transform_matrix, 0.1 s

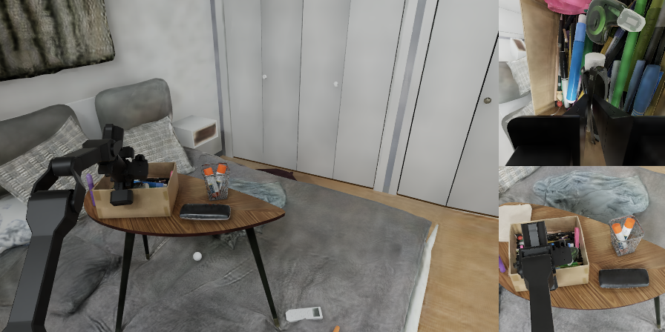R 632 130 91, 65 11 -75, -72 -21 -66, 4. Camera -234 -383 572, 90 12 -42, 13 -99 -1
matrix: 0.228 -0.722 0.653 0.632 -0.972 -0.209 0.108 0.130 0.058 -0.659 -0.750 0.091; gripper: 0.004

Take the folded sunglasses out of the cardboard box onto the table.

matrix: 0.228 -0.723 0.652 0.632 -0.972 -0.209 0.108 0.130 0.058 -0.658 -0.750 0.091; gripper: 0.000
